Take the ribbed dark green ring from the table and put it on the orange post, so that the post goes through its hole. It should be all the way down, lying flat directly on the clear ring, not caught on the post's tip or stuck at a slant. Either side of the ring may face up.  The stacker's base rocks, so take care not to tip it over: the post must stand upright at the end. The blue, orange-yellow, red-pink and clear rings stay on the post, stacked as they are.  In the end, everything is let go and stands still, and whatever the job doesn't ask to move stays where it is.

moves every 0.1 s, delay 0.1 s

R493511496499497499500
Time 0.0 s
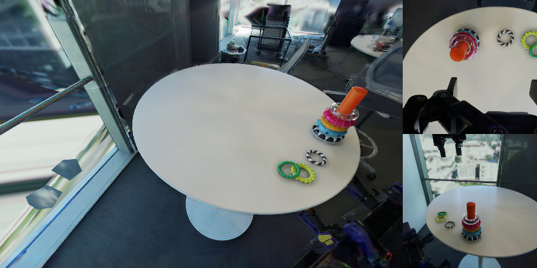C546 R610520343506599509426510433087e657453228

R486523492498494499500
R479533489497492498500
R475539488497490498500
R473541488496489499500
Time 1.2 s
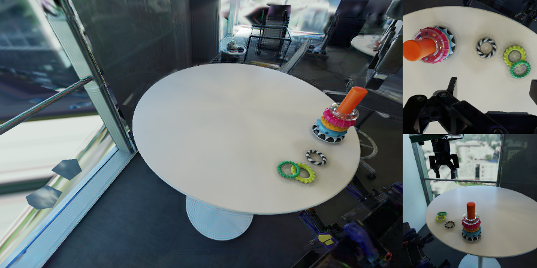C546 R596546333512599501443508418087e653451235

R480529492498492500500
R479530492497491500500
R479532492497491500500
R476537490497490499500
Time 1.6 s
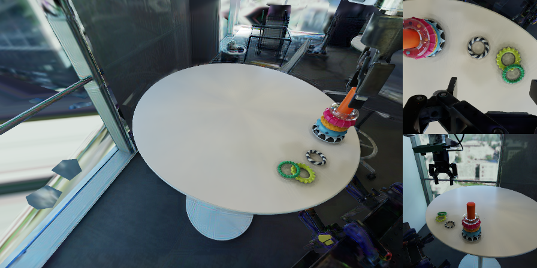C546 R591555330514599499450506414087e650450240

R480529492498492499500
R480531492497492499500
R479533492497491499500
R477538491497490499500
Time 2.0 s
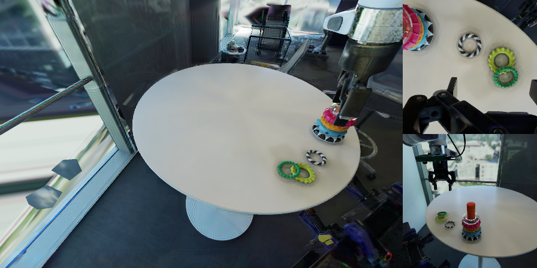C546 R585565327516599497457505410087e645450245

R481530493498492499500
R481532493498491499500
R481534494498491498500
R479539493498489498500
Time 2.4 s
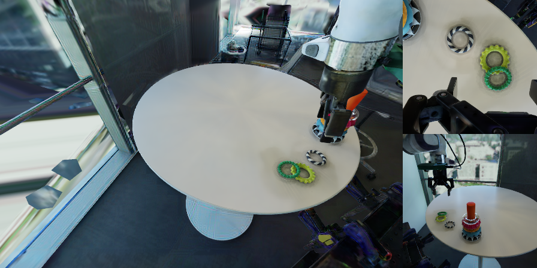C546 R580575324519598496464503407087e639450251

R484531496499491498500
R484533497499491498500
R483535498499490497500
R482537499499490497500
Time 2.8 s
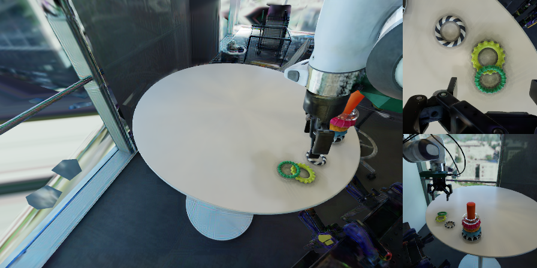C546 R576586320521598495472501404087e633452257

R483530500499491498500
R485528502499493498500
R487524504500494499500
R488522505500495499500
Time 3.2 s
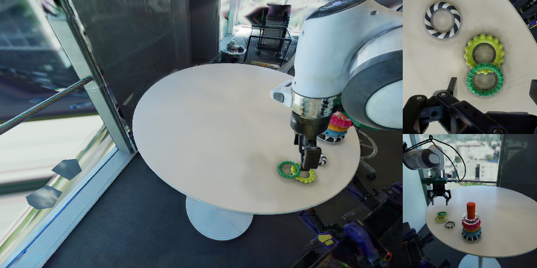C546 R573595318525597494479500402087e627454263

R489519505501496499500
R490516505501496499500
R490513505501497500500
R491511505
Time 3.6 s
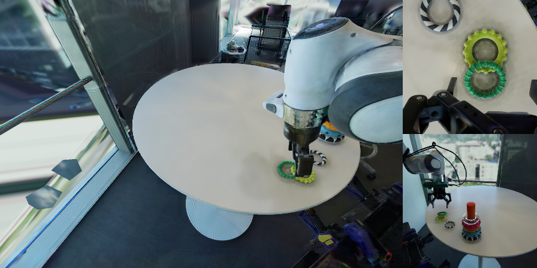C546 R571602318526596494483499401087e623456267

R491509505
R492509505501498500500
R492509504
R492507504
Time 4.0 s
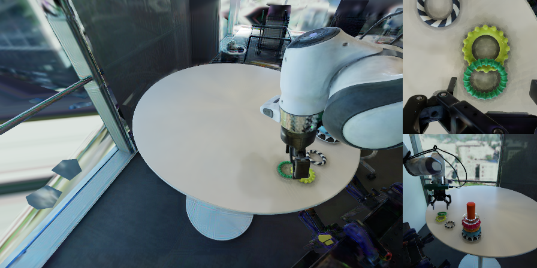C546 R571604318526596494484498401087e621457269

R492504505
R493502505
R493500506
R494500505
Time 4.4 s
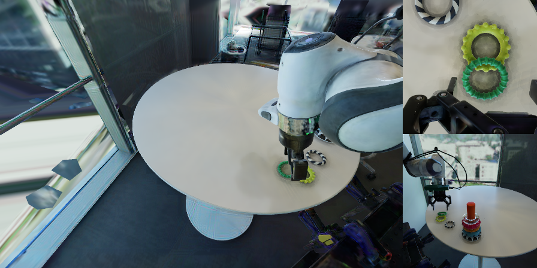C546 R571606317527596494485498401087e620458270

R494500505
R495500504
R496500502
R498500501
